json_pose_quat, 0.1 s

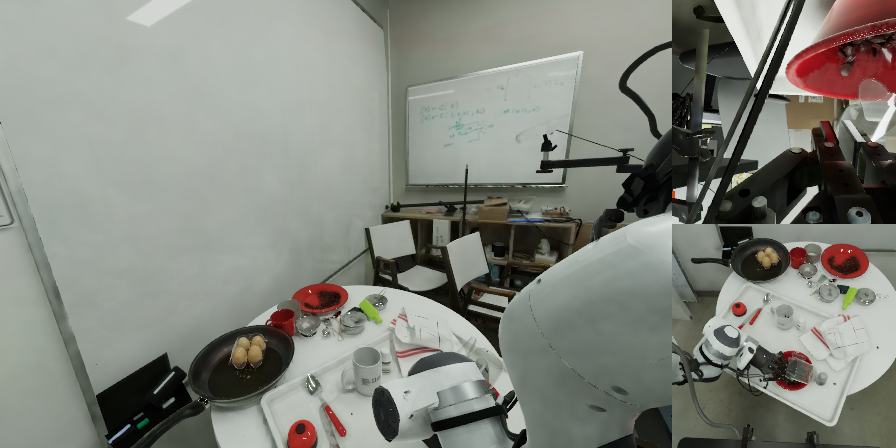R 404 -42 101, -38 -82 -42, 92 -39 -5, 7. Camera 388 543 640, 55 -80 -24, -83 -55 -6
{"arm": {"position": [0.404, -0.042, 0.101], "rotation": [0.279, 0.697, 0.475, -0.459], "gripper": 0.007}}

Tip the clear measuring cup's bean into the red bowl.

{"arm": {"position": [0.410, -0.043, 0.103], "rotation": [0.317, 0.659, 0.451, -0.512], "gripper": 0.000}}
